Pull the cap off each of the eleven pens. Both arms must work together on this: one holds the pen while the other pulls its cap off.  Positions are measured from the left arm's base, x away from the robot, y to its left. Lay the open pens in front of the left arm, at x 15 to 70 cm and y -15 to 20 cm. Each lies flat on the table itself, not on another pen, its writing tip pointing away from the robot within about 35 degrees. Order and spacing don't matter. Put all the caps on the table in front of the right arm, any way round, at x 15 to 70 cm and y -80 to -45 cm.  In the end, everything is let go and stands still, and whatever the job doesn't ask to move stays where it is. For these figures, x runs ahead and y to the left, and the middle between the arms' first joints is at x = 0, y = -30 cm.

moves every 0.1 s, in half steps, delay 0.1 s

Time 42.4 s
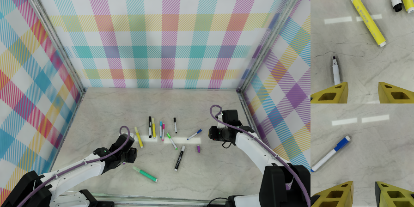C551 R576693354493589545598513488023 L467703334517586549597493478032

R596480489440468533500 L702450567515548487500
R579474480442470535500 L704450567517550487500
R551470475458474530500 L704452565515550487500
R532470470469480526500 L703456559515552489500
R498474462479484521500 L701460553514552491500
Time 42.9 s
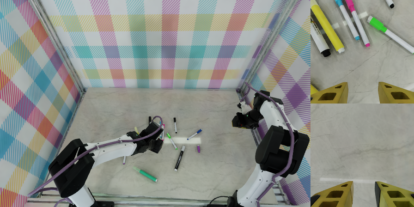C551 R605691361482597517598519491023 L501701346528585544587496451032

R478476471485488519500 L695466544510554493500
R467480478491490517500 L690474538508554498500
R467482486493494516500 L686482534506554500500
R470484492497496514500 L666500525502552502500
R472484493497496514500 L643518514500550504500
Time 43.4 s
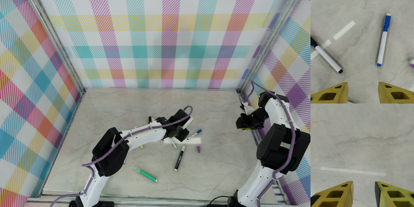C551 R607690357479597510597522494023 L536698359540583540570500428032

R474484495499496514500 L586546493494538508500
R472484495499496514500 L545564480491526511500
R472484495497498514500 L521546473490518507500
R474484495497498514500 L527516481496512498500
R474484495497498514500 L536488490501510490500
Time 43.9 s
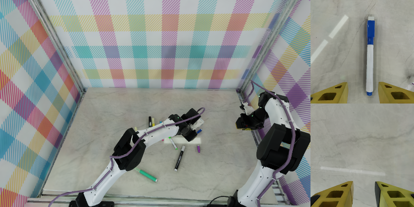C551 R607690357479597510597522495023 L545708360537588530558503419032

R474484497497498514500 L540478494503508488500
R474484497499498514500 L540478494503508488500
R474484497499498512500 L540478494503508488500
R474484497499498512500 L540478494503508488500
R474484497499498512500 L540480494501508488500
R474482497499498512500 L540480494501508488500
R474484497499498512500 L540480494501508486500
